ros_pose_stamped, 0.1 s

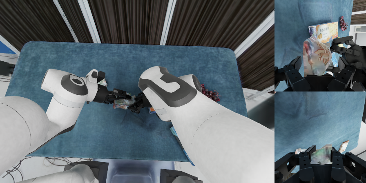R 358 34 162, -5 68 -73, -88 32 36, 29. L 368 72 179, 6 -75 -66, 6 -66 75, 80. Camera 145 -21 868, 37 5 -93, 11 -99 -1
right_pose: {position: {x: 0.3585, y: 0.0343, z: 0.1615}, orientation: {x: -0.483, y: 0.795, z: 0.327, w: 0.167}}
right_gripper: {position: 0.0288}
left_pose: {position: {x: 0.3676, y: 0.0717, z: 0.1786}, orientation: {x: 0.911, y: 0.042, z: 0.015, w: 0.411}}
left_gripper: {position: 0.0796}

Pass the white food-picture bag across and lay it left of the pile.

right_pose: {position: {x: 0.3583, y: 0.0341, z: 0.1611}, orientation: {x: -0.483, y: 0.795, z: 0.327, w: 0.166}}
right_gripper: {position: 0.0287}
left_pose: {position: {x: 0.3685, y: 0.0737, z: 0.1778}, orientation: {x: 0.910, y: 0.043, z: 0.015, w: 0.412}}
left_gripper: {position: 0.0795}
